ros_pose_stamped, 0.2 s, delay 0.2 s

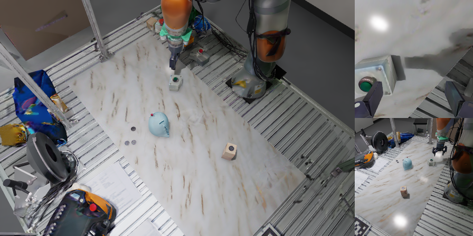R 273 -321 100, 0 0 -100, -83 -55 0, 87. Camera 842 320 1121, -31 -33 -89, -76 65 2
pose: {position: {x: 0.2729, y: -0.3211, z: 0.0998}, orientation: {x: -0.881, y: 0.472, z: 0.003, w: 0.001}}
gripper: {position: 0.0870}

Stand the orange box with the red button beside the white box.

pose: {position: {x: 0.1355, y: -0.3925, z: 0.0807}, orientation: {x: -0.785, y: 0.620, z: 0.000, w: 0.000}}
gripper: {position: 0.0876}
